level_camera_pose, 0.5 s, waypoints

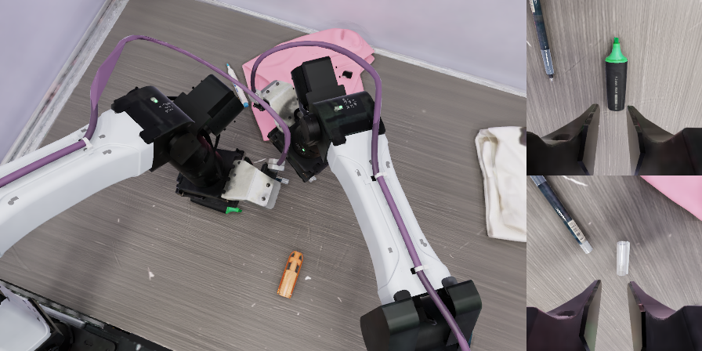R 72 679 268, -22 94 25, 74 0 68, 27. L -87 654 215, 33 94 -10, -32 1 -95, 26. Camera 740, 0 94 34, 100 1 0
R518670317478594525574500568027 L478664304533594490468501405026

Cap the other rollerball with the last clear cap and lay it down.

R518674319478594525574500567028 L478663304533594490468501405026
